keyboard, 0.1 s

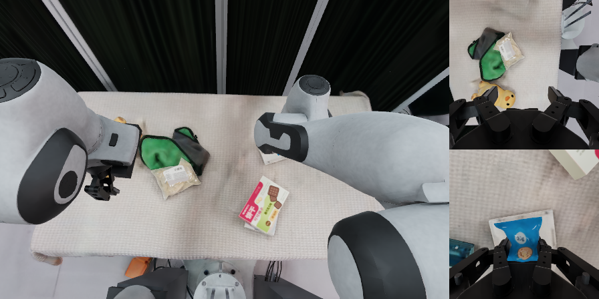R 209 791 343, 0 100 0, -99 0 -15, 43. L -229 537 162, -2 100 0, -9 0 -100, 85. Camera 851, 1 93 37, 100 -1 0

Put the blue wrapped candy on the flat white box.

R> f7 x40
